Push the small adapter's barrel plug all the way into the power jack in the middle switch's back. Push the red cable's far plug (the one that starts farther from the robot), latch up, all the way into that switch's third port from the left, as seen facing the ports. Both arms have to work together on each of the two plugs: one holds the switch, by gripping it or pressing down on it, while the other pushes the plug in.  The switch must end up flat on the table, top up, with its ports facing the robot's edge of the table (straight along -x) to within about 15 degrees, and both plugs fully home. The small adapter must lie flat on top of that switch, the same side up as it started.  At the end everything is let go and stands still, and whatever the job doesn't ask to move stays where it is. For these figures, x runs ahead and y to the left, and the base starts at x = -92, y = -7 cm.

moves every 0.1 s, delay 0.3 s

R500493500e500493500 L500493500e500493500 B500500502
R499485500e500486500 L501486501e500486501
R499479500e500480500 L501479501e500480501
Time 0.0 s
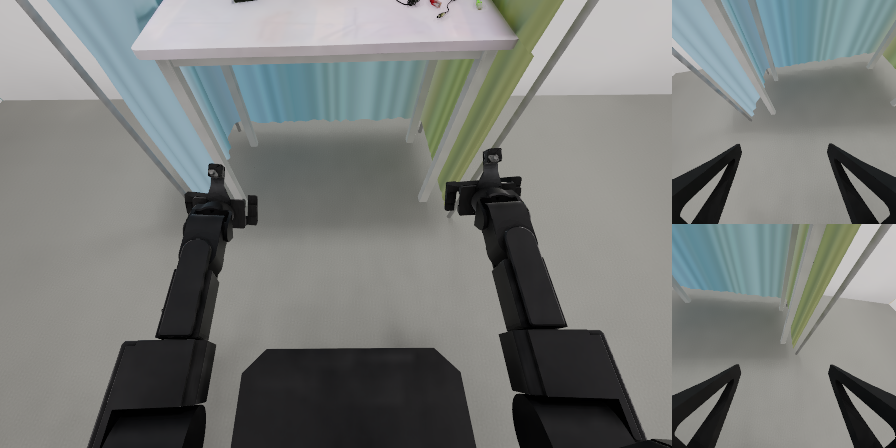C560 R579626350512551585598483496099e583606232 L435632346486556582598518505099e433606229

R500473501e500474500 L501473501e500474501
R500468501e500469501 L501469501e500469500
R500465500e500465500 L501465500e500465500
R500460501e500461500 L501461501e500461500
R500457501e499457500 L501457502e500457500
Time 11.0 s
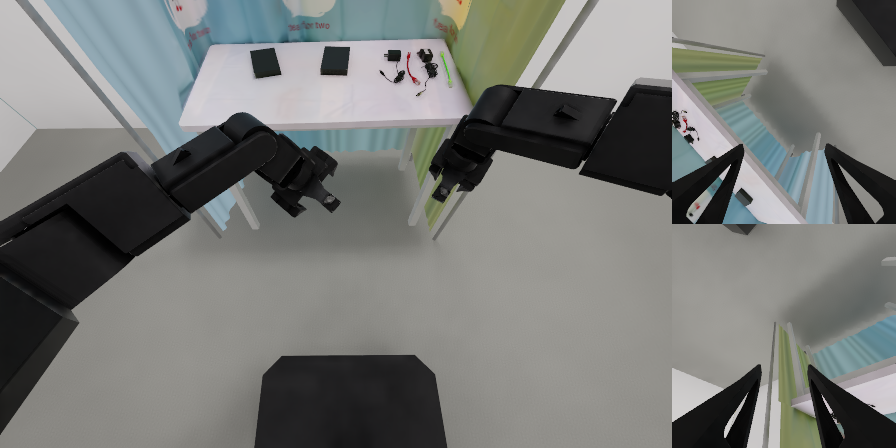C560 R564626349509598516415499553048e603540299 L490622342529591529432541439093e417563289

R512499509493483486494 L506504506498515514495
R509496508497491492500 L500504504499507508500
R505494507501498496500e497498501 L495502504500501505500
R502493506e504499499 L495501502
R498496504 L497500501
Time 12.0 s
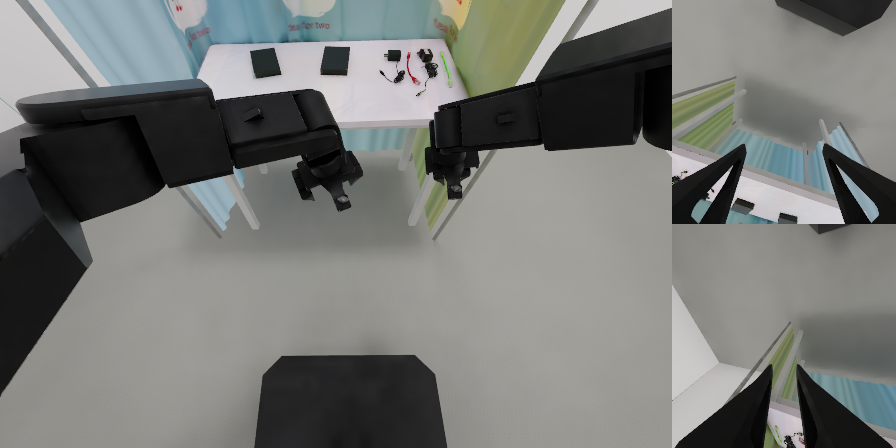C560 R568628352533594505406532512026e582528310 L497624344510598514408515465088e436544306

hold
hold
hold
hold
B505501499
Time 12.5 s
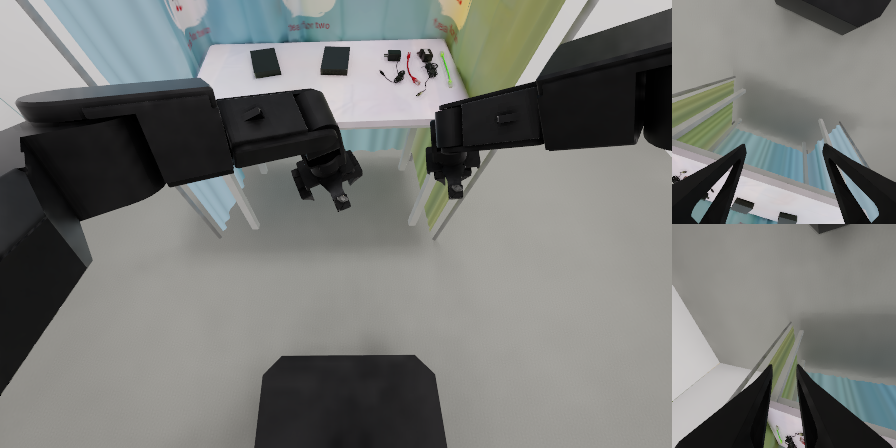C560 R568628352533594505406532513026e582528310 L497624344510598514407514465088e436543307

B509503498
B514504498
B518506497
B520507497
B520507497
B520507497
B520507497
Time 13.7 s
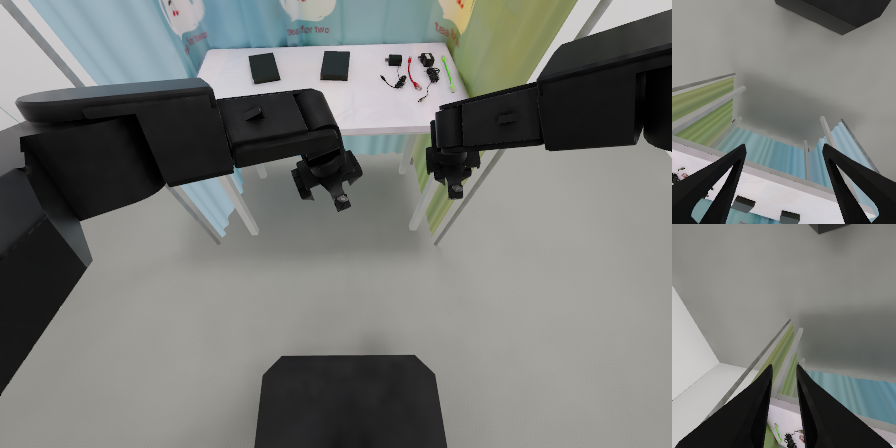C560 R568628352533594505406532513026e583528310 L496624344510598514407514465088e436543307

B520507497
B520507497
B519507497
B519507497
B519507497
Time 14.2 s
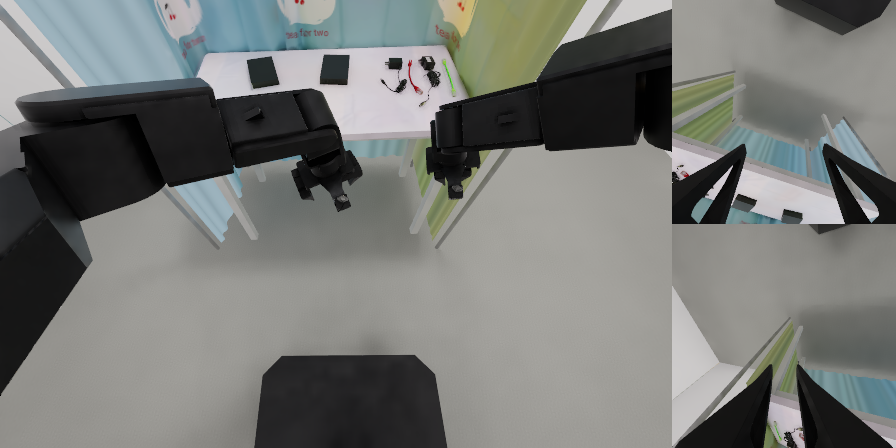C560 R568628352533594505406532513026e583528310 L496624344510598514407514465088e436543307

B520507497
B520507497
B520507497
B520507497
B520507497
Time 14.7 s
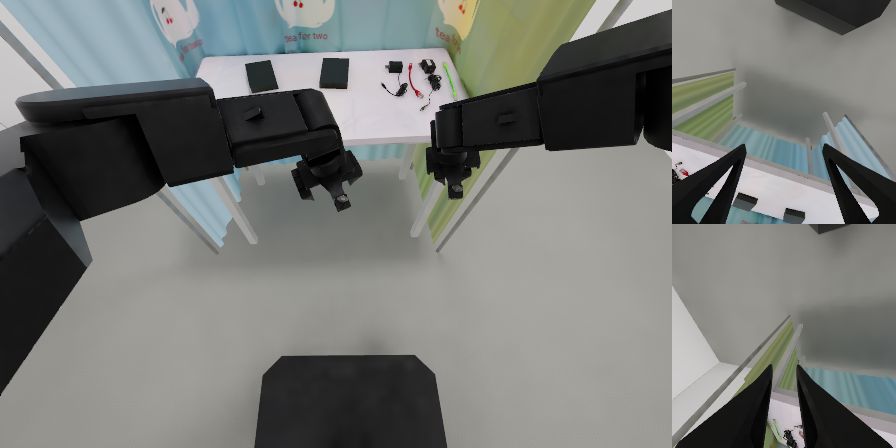C560 R568628352533594505406532513026e582528310 L496624344510598514407514465088e436543307

B520507497
B520507497
B520507497
B520507497
B519507497
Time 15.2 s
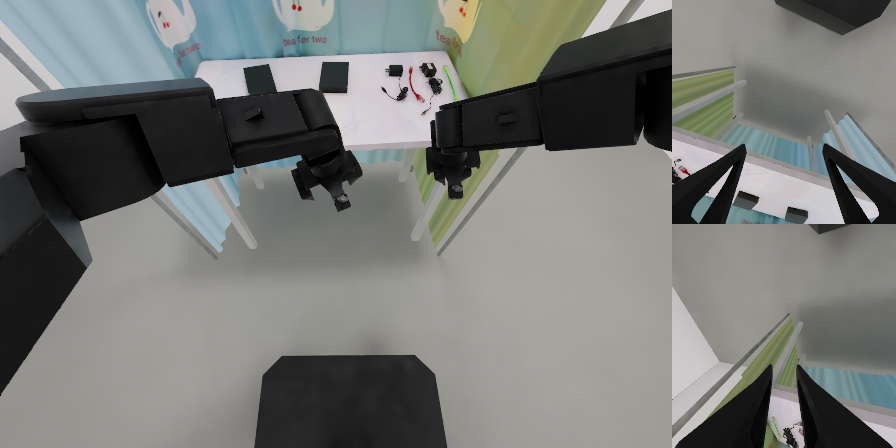C560 R568628352533594505406532513026e583528310 L496624344510598514407514465088e436543307

B519507497
B519507497
B520507497
B520507497
B520507497
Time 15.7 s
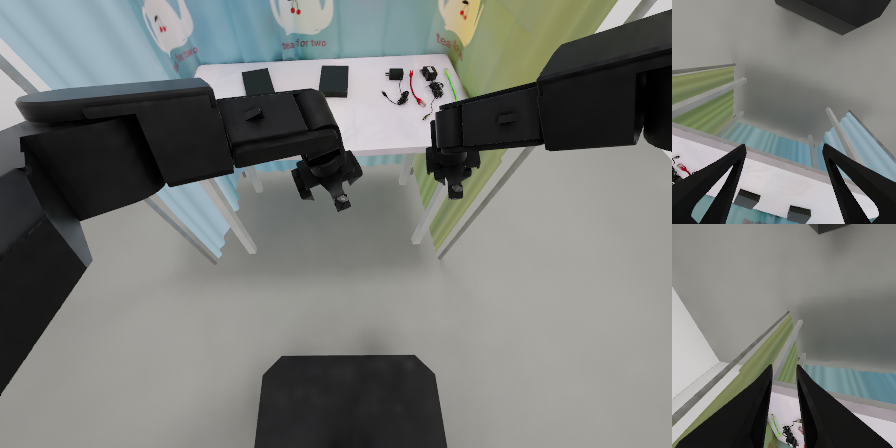C560 R568628352533594505406532513026e583528310 L496624344510598514407514465088e436543307

B520507497
B520507497
B520507497
B520507497
B520507497
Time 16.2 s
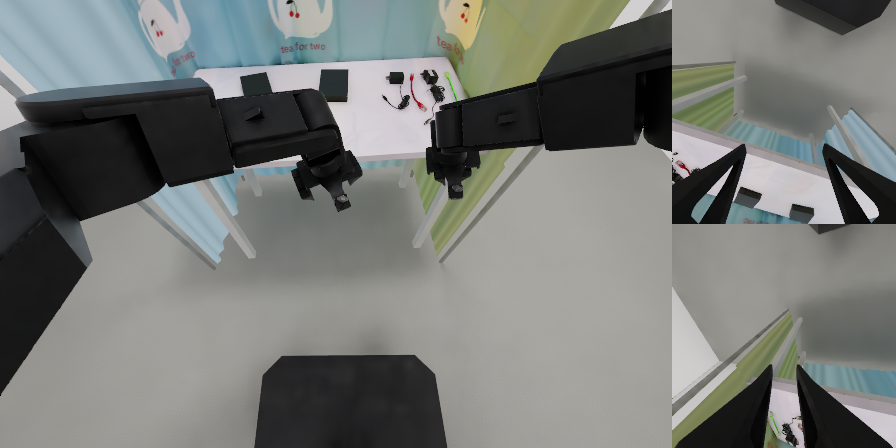C560 R568628352533594505406532513026e583528310 L496624344510598514407514465088e436543307

B520507497
B520507497
B520507497
B519507497
B519507497
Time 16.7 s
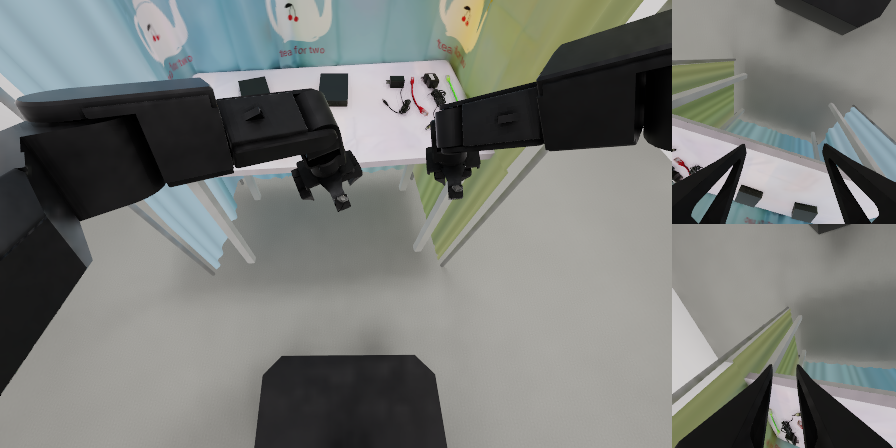C560 R568628352533594505406532513026e583528310 L496624344510598514407514465088e436543307

B519507497
B520507497
B520507497
B520507497
B520507497
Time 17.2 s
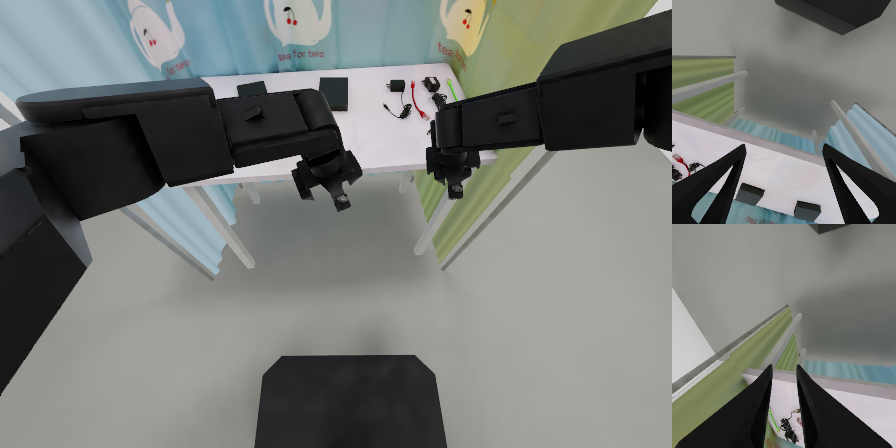C560 R568628352533594505406532513026e583528310 L496624344510598514407514465088e436543307

B520507497
B520507497
B520507497
B520507497
B520507497
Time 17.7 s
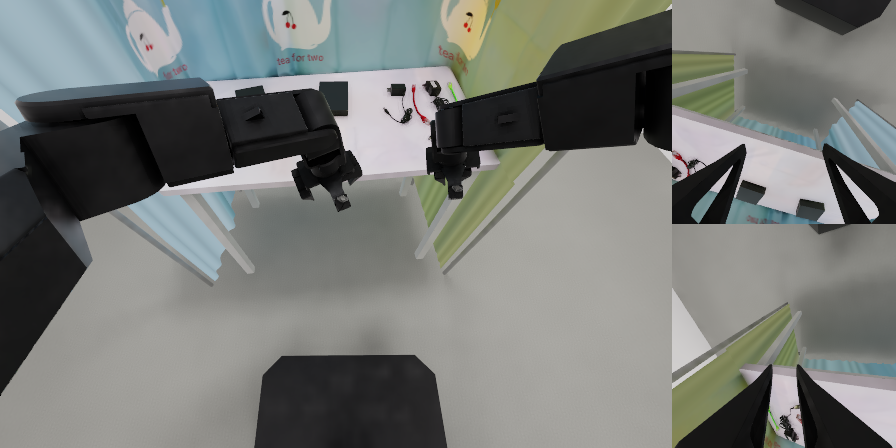C560 R568628352533594505406532513026e583528310 L496624344510598514407514465088e436543307

B520507497
B519507497
B519507497
B519507497
B520507497
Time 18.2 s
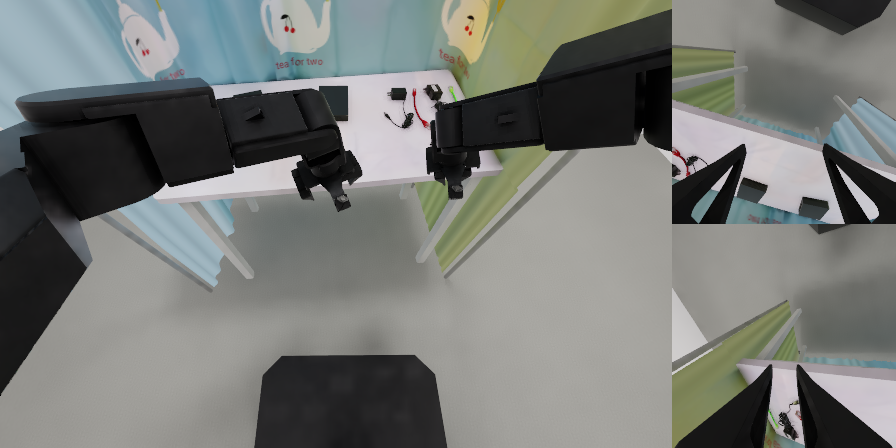C560 R568628352533594505406532513026e583528310 L496624344510598514407514465088e436543307

B520507497
B520507497
B520507497
B520507497
B520507497
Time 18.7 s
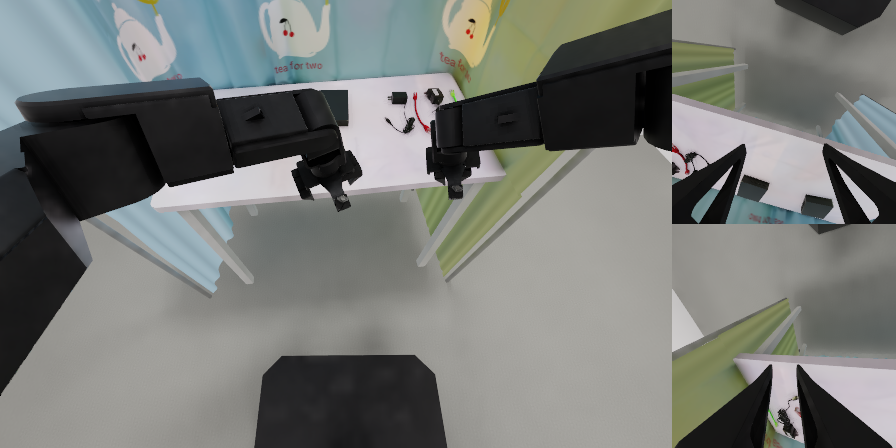C560 R568628352533594505406532513026e583528310 L496624344510598514407514465088e436543307

B520507497
B520507497
B519507497
B519507497
B519507497
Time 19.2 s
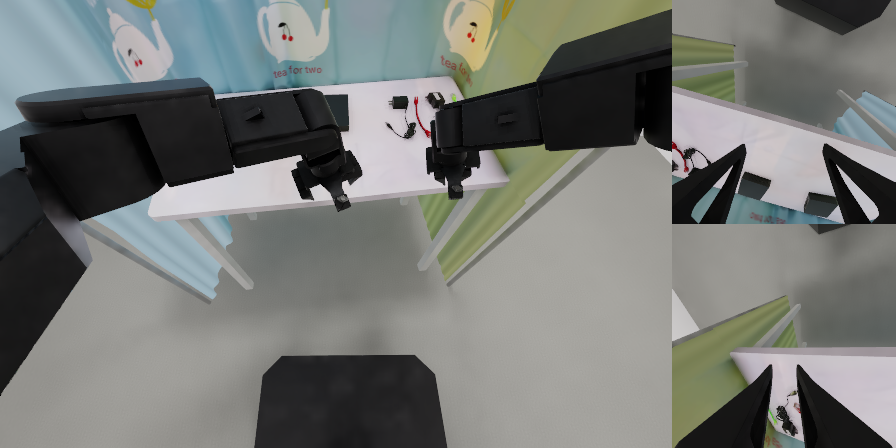C560 R568628352533594505406532513026e582528310 L496624344510598514407514465088e436543307

B520507497
B520507497
B520507497
B520507497
B520507497
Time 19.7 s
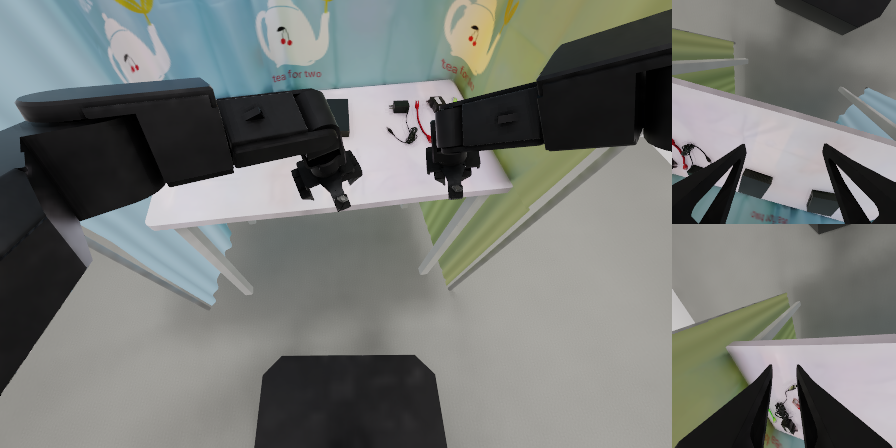C560 R568628352533594505406532513026e583528310 L496624344510598514407514465088e436543307

B520507497
B520507497
B520507497
B519507497
B519507497
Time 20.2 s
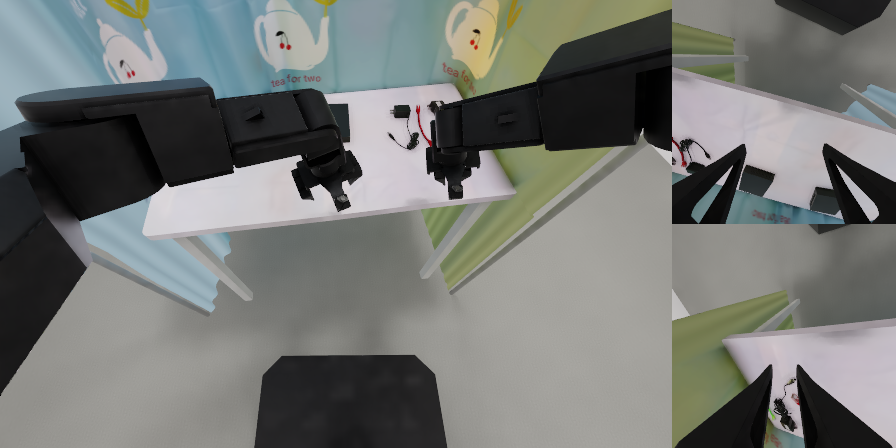C560 R568628352533594505406532513026e582528310 L496624344510598514407514465088e436543307

B519507497
B519507497
B520507497
B520507497
B520507497
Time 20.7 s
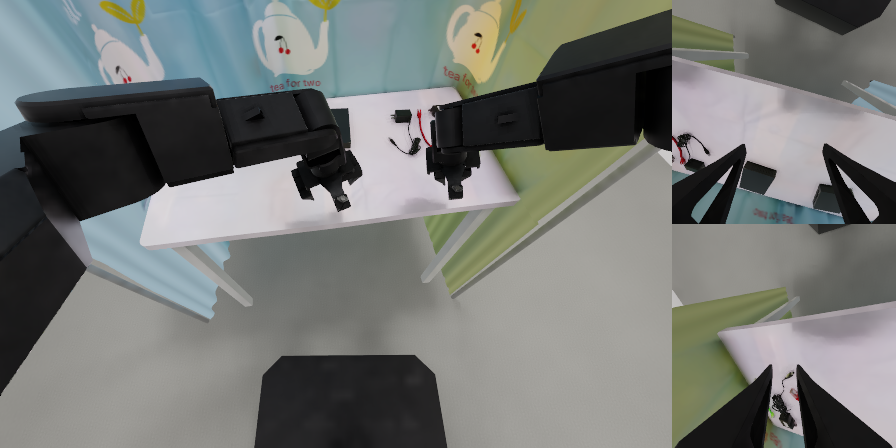C560 R568628352533594505406532513026e583528310 L496624344510598514407514465088e436543307

B520507497
B520507497
B520507497
B520507497
B520507497
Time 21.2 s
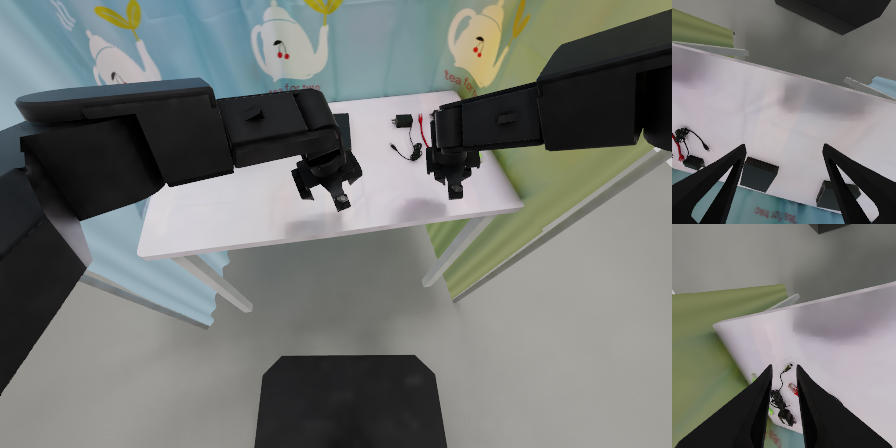C560 R568628352533594505406532513026e583528310 L496624344510598514407514465088e436543307

B519507497
B519507497
B519507497
B519507497
B520507497
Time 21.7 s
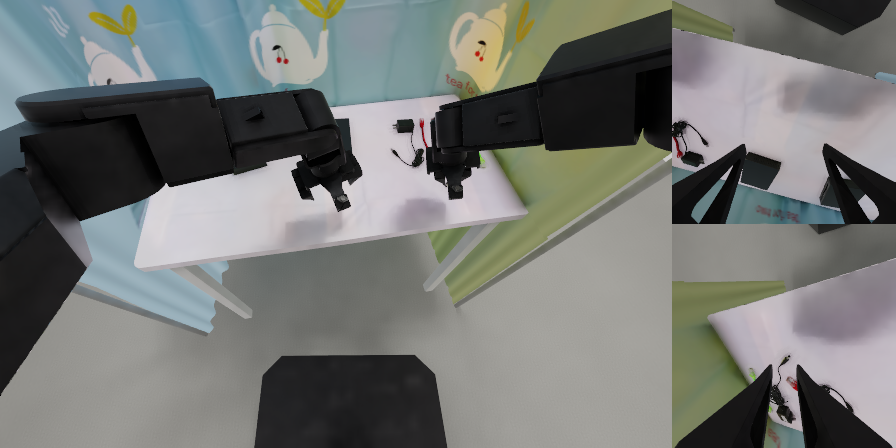C560 R568628352533594505406532513026e583528310 L496624344510598514407514465088e436543307

B520507497
B520507497
B520507497
B520507497
B520507497
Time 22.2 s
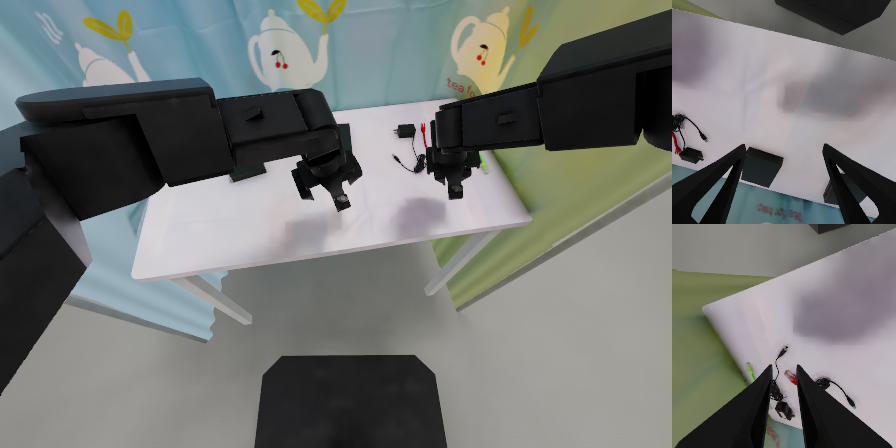C560 R568628352533594505406532513026e582528310 L496624344510598514407514465088e436543307

B520507497
B520507497
B519507497
B519507497
B519507497
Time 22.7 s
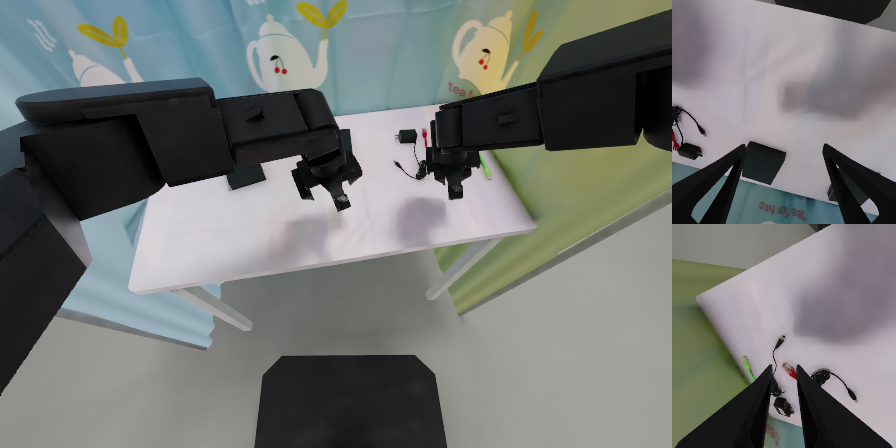C560 R568628352533594505406532513026e583528310 L496624344510598514407514465088e436543307

B519507497
B520507497
B520507497
B520507496
B520507497
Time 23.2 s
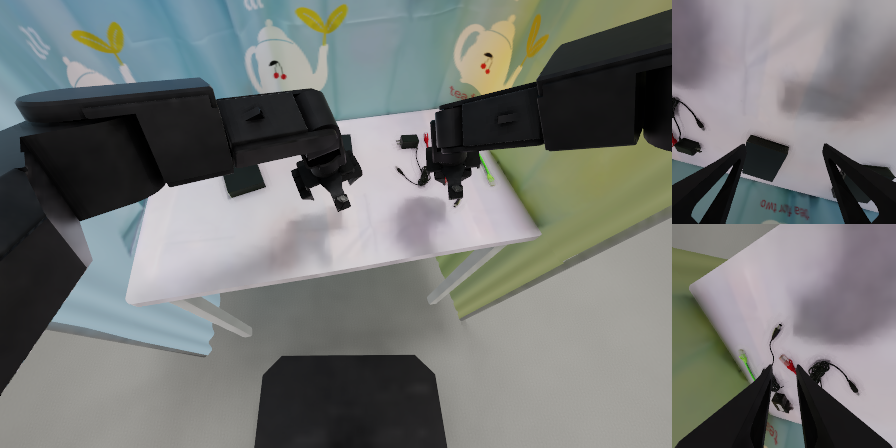C560 R568628352533594505406532513026e583528310 L496624344510598514407514465088e436543307

B520507497
B520507497
B519508497
B519508497
B519508497
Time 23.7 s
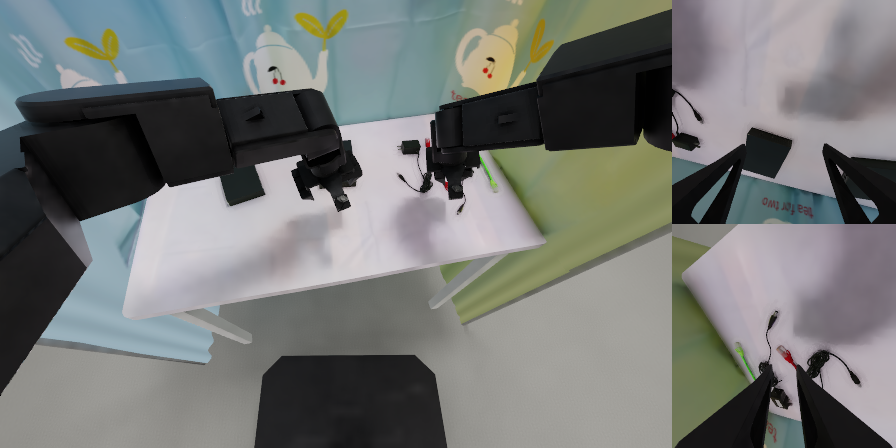C560 R568628352533594505406532513026e582528310 L496624344510598514407514465088e436543307

B520507497
B520507497
B520507497
B520507497
B520507497
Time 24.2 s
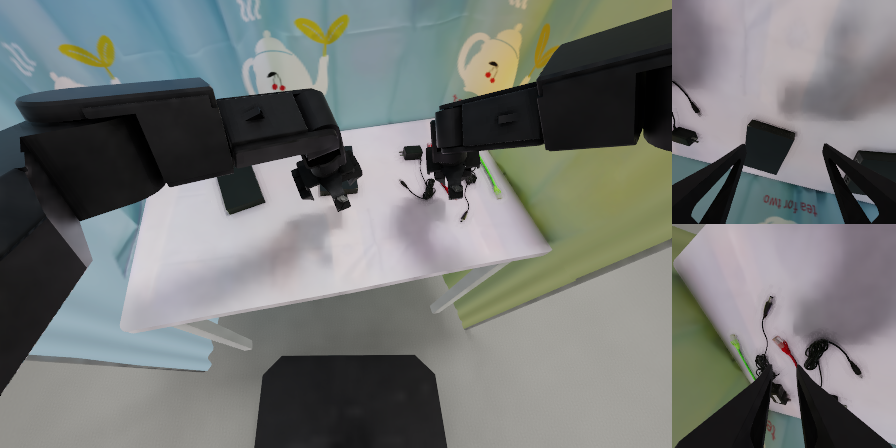C560 R568628352533594505406532513026e582528310 L496624344510598514407514465088e436543307

B520507497
B520507497
B519507497
B519507497
B519507497
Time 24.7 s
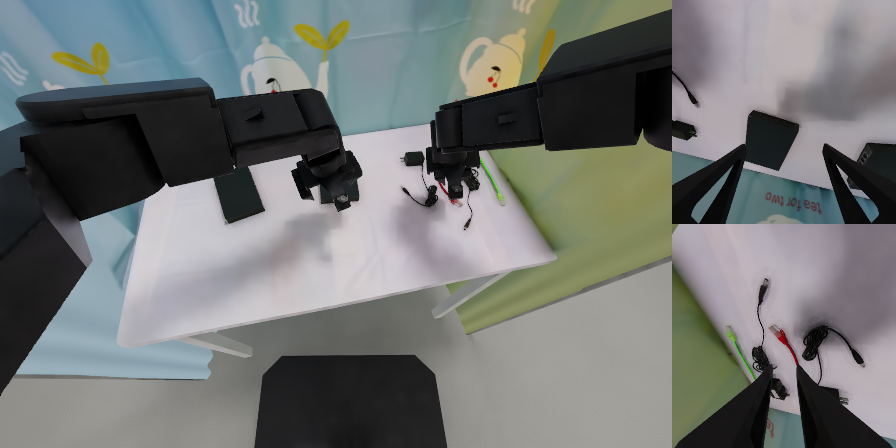C560 R568628352533594505406532513026e583528310 L496624344510598514407514465088e436543307

B519507497
B520507497
B520507497
B520507497
B520507497
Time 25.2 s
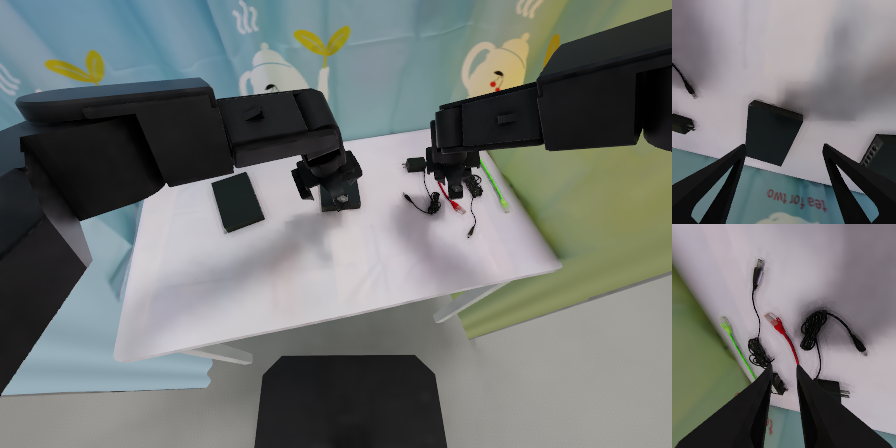C560 R568628352533594505406532513026e583528310 L496624344510598514407514465088e436543307

B520507497
B519507497
B515506498
B510505498
B505503499
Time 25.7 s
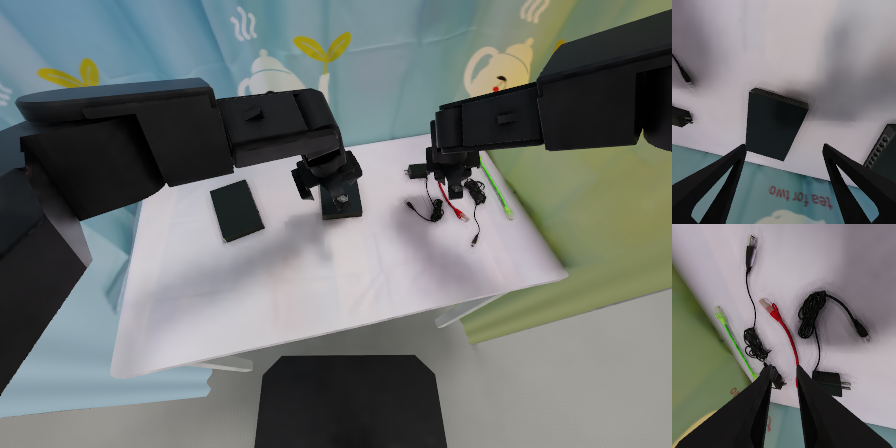C560 R568628352533594505406532513026e583528310 L496624344510598514407514465088e436543306

hold
hold
hold
B506501500
B511501500
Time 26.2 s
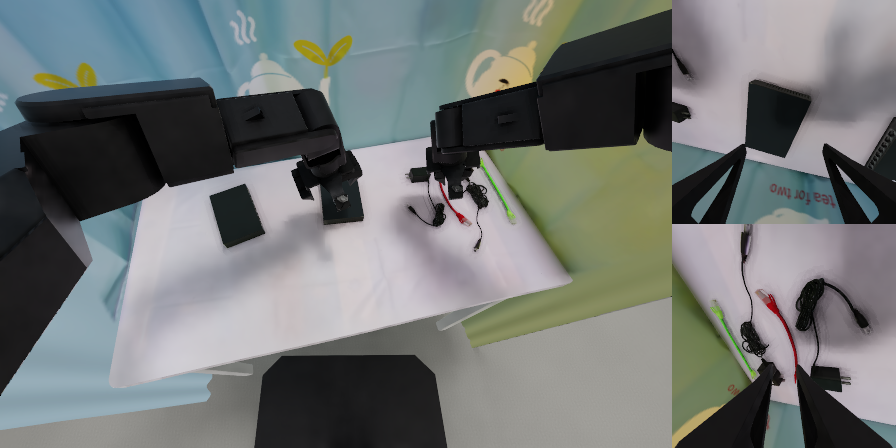C560 R568628352533594505406532513026e582528310 L496624344510598514407514465088e436543307

B516502500
B519501501
B520501501
B520500501
B520500501
B520499501
B521499501
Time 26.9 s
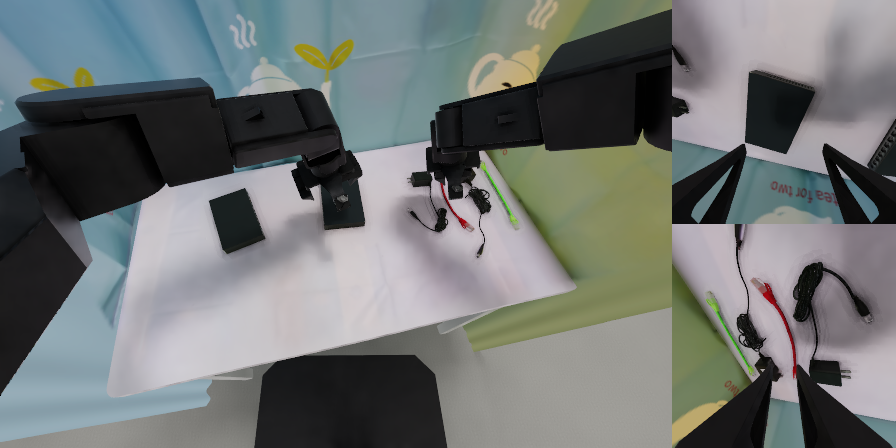C560 R568628352533594505406532513026e583528310 L496624344510598514407514465088e436543307

B521499501
B521499501
B521500501
B520500501
B520500501
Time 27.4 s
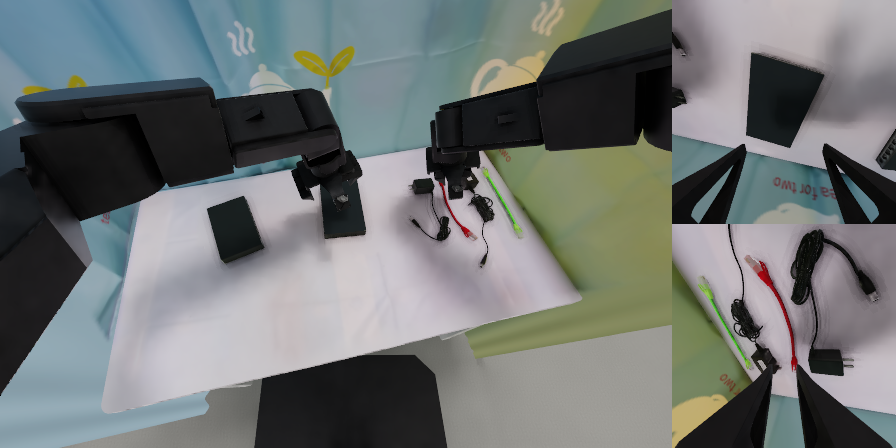C560 R568628352533594505406532513026e582528310 L496624344510598514407514465088e436543307

B520499501
B520499501
B520499501
B516499501
B511499501
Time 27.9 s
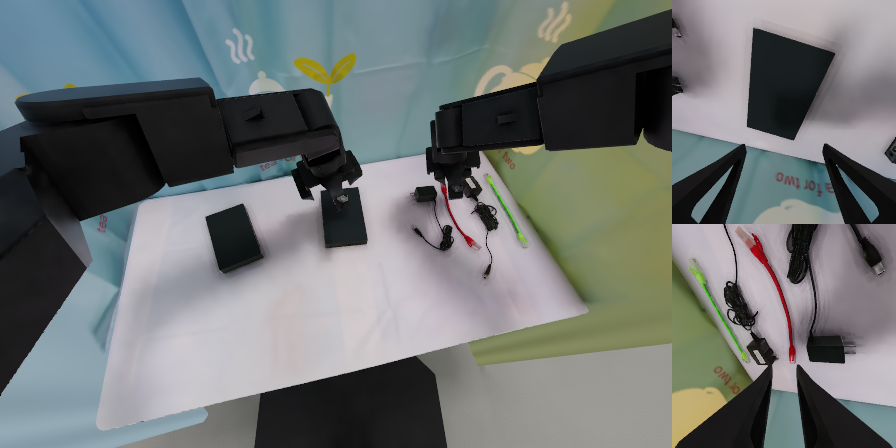C560 R568628352533594505406532513026e582528310 L496624344510598514407514465088e436543307

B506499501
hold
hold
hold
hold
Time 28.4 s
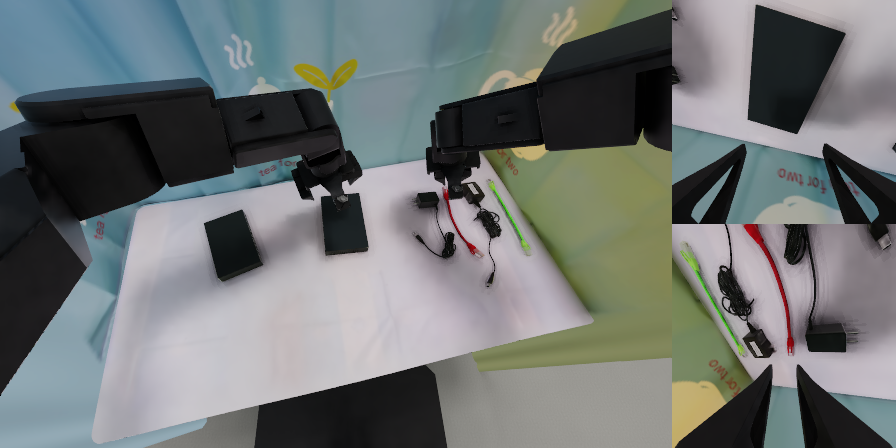C560 R568628352533594505406532513026e583528310 L496624344510598514407514465088e436543307

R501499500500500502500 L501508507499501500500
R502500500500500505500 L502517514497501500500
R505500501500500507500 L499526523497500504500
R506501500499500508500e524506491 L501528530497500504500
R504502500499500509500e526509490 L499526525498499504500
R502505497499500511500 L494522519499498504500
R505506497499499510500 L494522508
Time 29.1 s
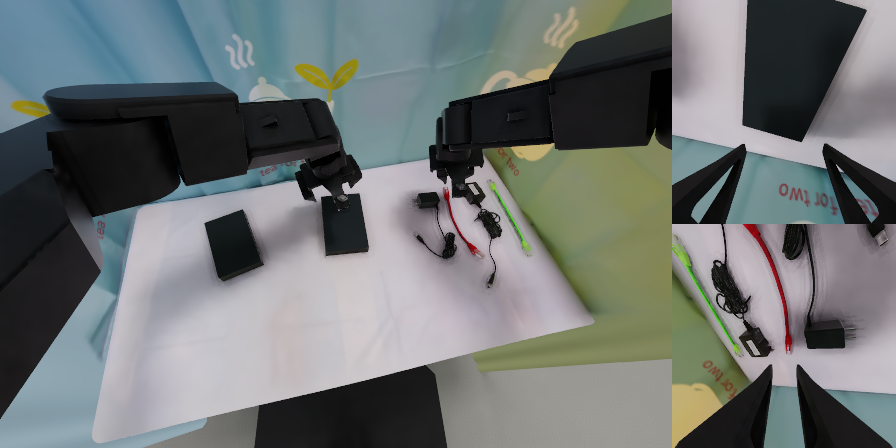C560 R569628353527596506404526512026e586528309 L498633348511599508407513467088e443544308

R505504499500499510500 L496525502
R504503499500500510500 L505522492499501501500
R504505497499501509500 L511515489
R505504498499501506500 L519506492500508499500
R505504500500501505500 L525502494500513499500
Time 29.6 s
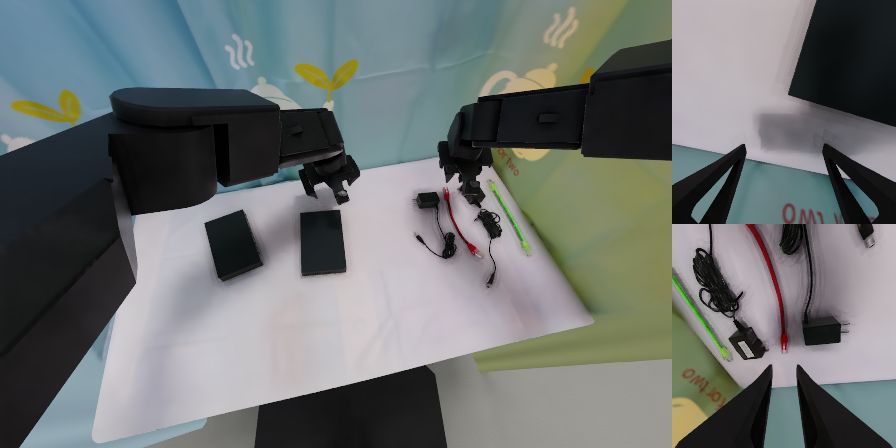C560 R570629354510599506401509509026e596530304 L497642356508599508407510465088e455546309

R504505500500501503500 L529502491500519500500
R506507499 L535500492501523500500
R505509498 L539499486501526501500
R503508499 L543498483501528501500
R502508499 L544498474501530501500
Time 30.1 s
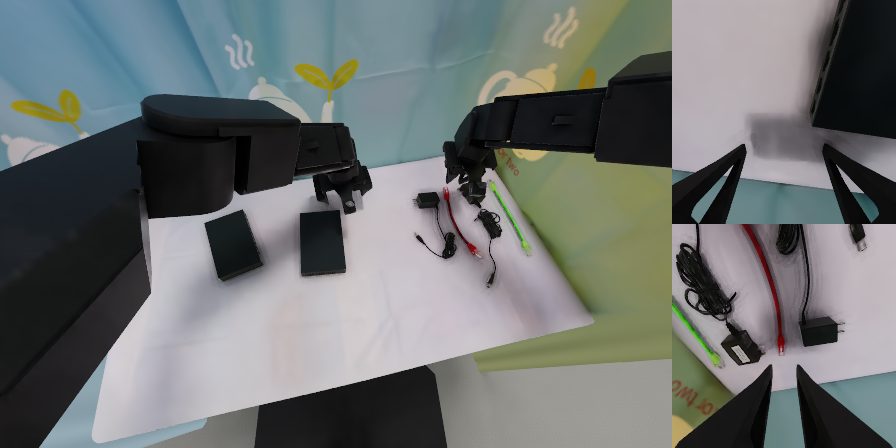C560 R571630354501600506400500508026e600531302 L506645353511599506402512485088e461548308

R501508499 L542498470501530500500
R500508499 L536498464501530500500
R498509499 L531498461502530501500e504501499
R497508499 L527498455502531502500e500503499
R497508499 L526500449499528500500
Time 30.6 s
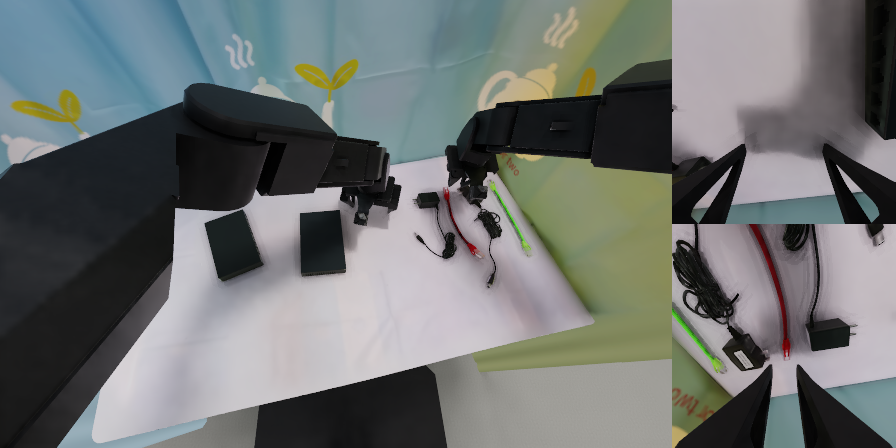C560 R573633354501600506400501510026e600533302 L523645344511599503406510532088e471546308

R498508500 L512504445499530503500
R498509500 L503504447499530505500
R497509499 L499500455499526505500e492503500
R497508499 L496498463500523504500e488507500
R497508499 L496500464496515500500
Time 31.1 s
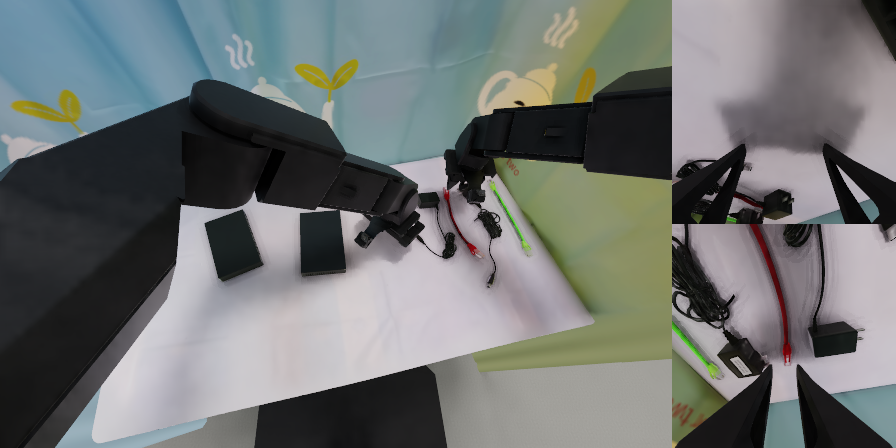C560 R573636354501600505400500510026e599535302 L531646325508600503433503574088e473546308

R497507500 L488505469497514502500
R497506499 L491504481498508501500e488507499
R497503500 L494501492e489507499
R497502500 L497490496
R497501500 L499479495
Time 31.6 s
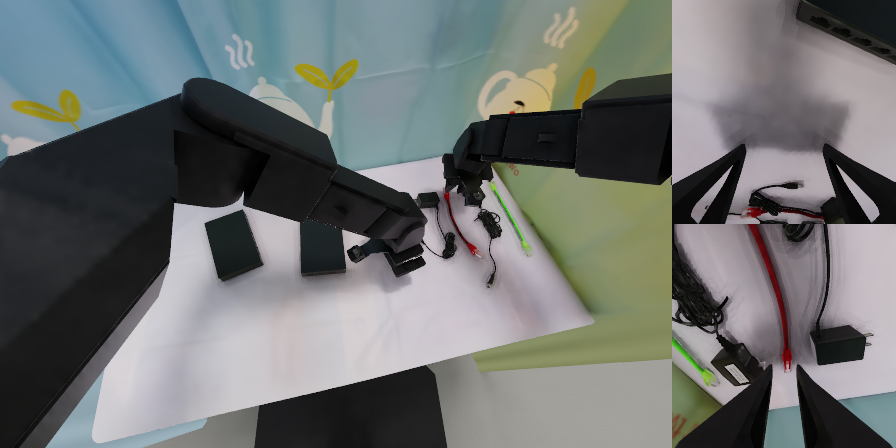C560 R573639354501600505400501510026e598537302 L530645311503600502462499593088e470546308

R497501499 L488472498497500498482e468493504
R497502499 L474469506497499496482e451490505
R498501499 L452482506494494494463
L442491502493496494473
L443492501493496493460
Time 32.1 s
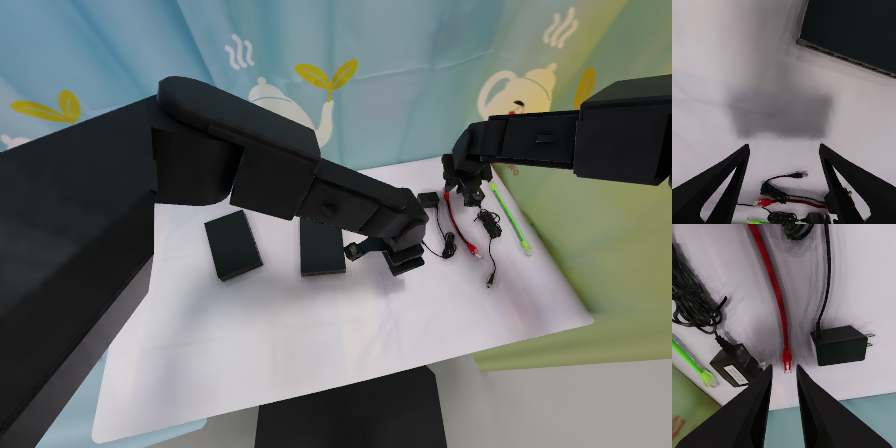C560 R573640354501600505400500510026e597538302 L527638310504600499463502593074e462545309

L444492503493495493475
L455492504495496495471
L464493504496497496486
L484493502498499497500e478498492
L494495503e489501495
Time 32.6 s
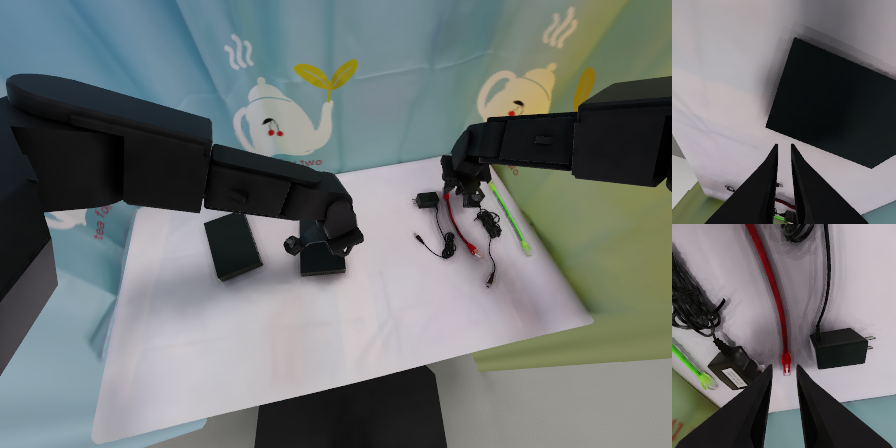C560 R572640354501600505400500510026e597538302 L501636310514598488458517589008e433542306

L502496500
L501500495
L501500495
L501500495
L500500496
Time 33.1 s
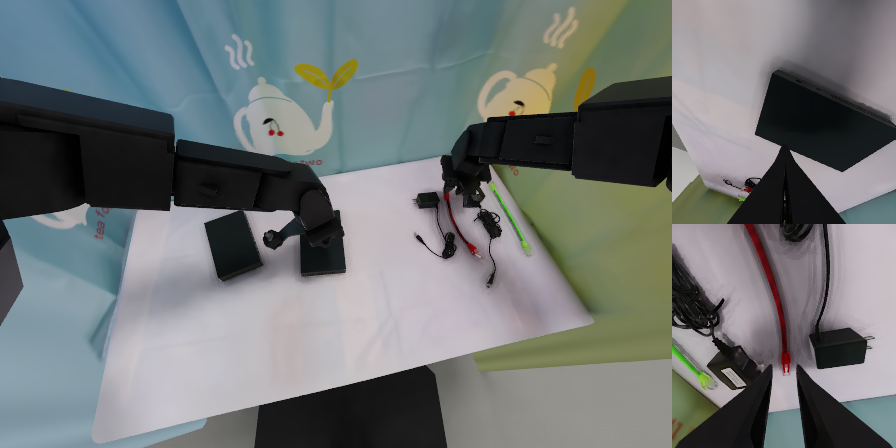C560 R572640354501600505400500510026e597538302 L494633313518598487457520588000e425540304

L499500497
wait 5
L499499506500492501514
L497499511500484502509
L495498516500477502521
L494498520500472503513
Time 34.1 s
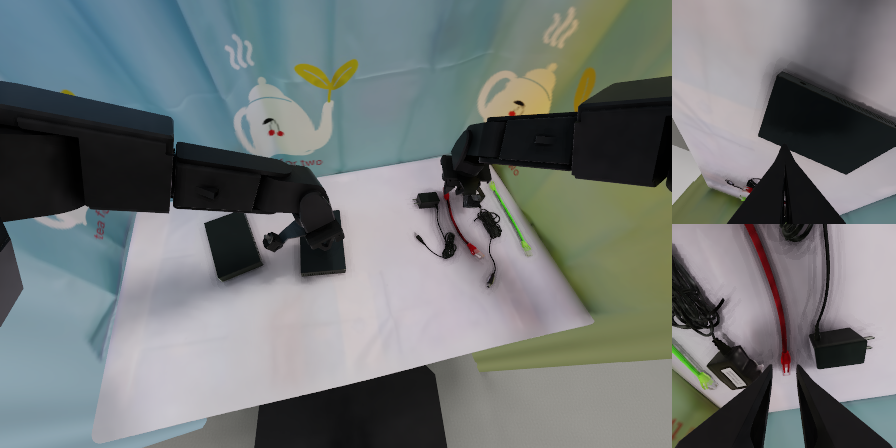C560 R572640354501600505400500510026e597538302 L494634312518597486455520587000e424541303

L495497522500469503523
L496497523500468502516
L496498524500468502524
L496498525500468503517
L497498527500467503525
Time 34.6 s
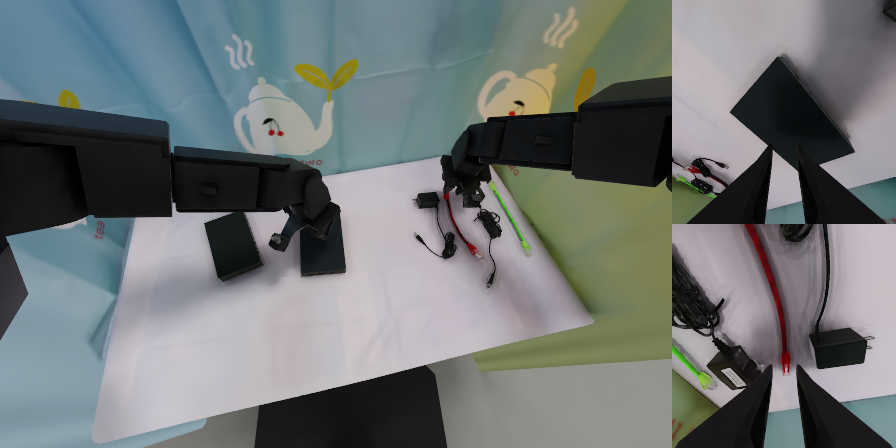C560 R572640354501600505400500510026e597538302 L491633321517598495419517556031e422544302

L504497526501468502517
L505498524501469502523
L504498523500470502515
L503499520500475501517
L505498517500480500510
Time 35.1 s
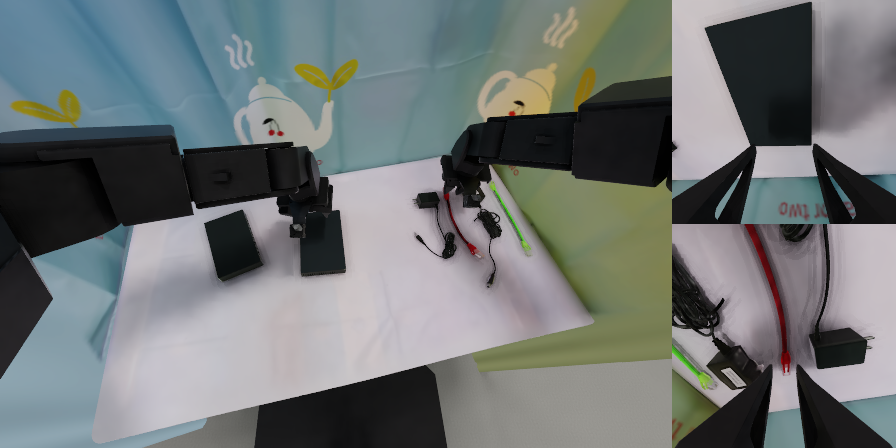C560 R572640354501600505400500510026e597538302 L485633333511599504401511499068e423551300

L506499508499490500506
L508500503
L507499501
L507499500
L507499500
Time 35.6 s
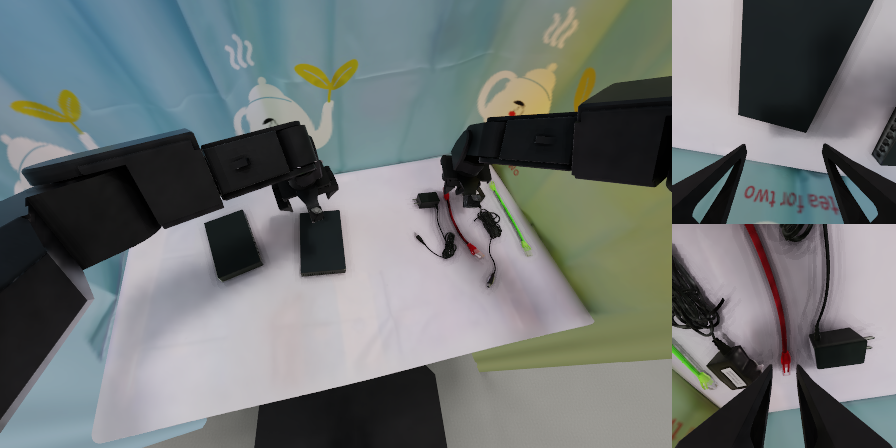C560 R572640354501600505400500510026e597538302 L484632341506600508407508465087e428557299

L507499500
L506499500
L503498500
L501498501
hold
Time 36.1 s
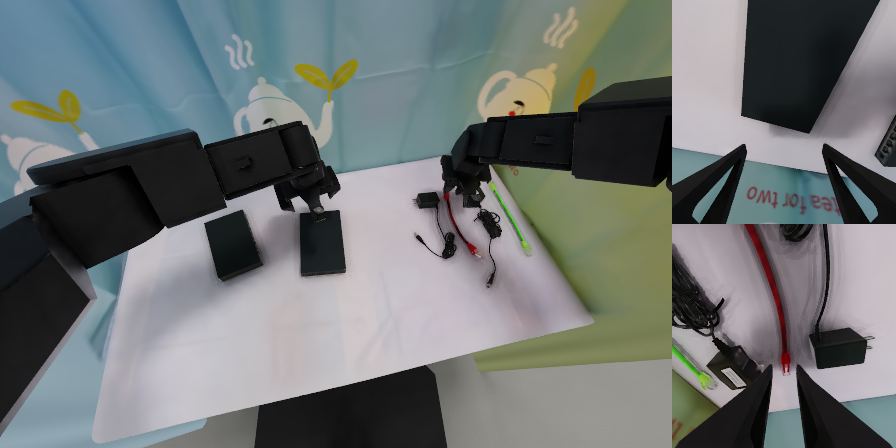C560 R572640354501600505400500510026e597538302 L485633341506600507406508466087e429557299

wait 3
L498509501499500504500
L495519503499500508500
L496523503500500506500
L496522503
L495522499
L498523495
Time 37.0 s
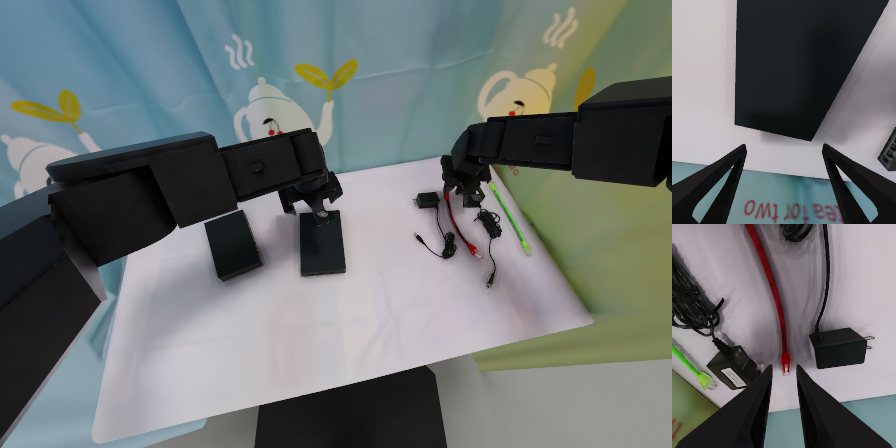C560 R572640354501600505400500510026e597538302 L485637341501600506406503466087e433558300

L509514494498504501500
L515505496499508501500
L521500497499513502500
L526498498499517501500
L538496496499524500500
